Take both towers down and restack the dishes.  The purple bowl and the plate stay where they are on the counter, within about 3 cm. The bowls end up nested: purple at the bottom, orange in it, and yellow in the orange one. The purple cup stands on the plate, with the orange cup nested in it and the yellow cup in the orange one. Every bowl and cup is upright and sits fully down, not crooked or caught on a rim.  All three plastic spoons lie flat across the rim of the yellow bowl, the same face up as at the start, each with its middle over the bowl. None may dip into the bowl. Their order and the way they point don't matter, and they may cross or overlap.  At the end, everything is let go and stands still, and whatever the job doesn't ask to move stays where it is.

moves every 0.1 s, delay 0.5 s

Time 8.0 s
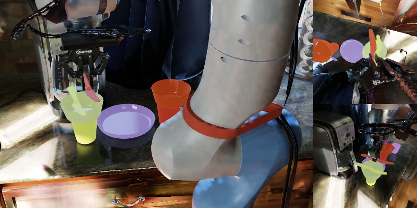C529 R452616476498600502405499469017e520510384

R500502502
R501500501
hold
hold
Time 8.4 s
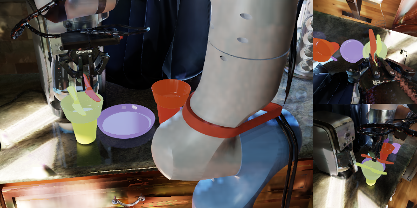C529 R452616477500600501405500468017e520510385

hold
hold
hold
hold
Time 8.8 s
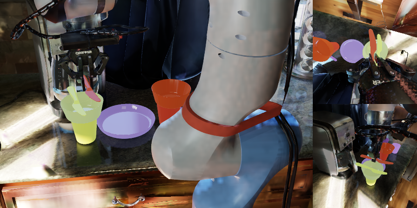C529 R452617477501600499405500467017e520510387

hold
hold
hold
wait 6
R501502499
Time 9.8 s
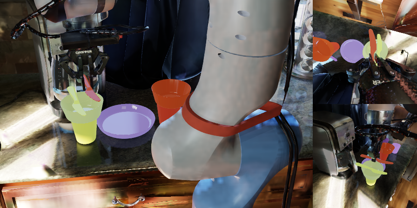C529 R452617477501600500405500468017e520510387

R500508499
R500513500501501500490
R499518501501502500490
R497522503501503501490
R495522505
R494521506
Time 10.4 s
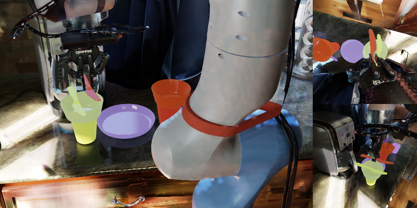C529 R452617477501600500405501468017e520510387

R494519507
R494518507
R494514507
R494510507
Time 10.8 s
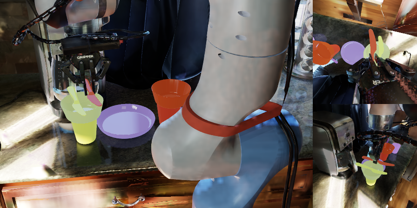C529 R454620476502600499405502470017e520510387

R493507506
R493506506
R495505505
R497504504
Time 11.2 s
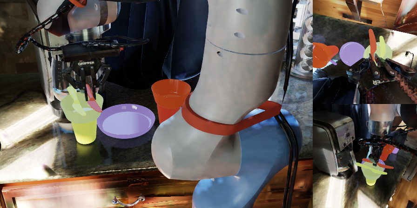C529 R454625476502600499404501471017e519511389

R498502502
hold
hold
hold
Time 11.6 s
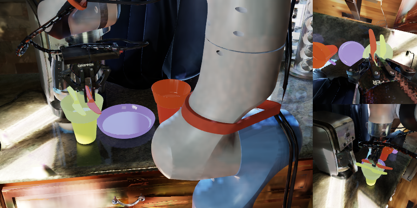C529 R453626476501600500404501471017e519511390

hold
hold
hold
hold
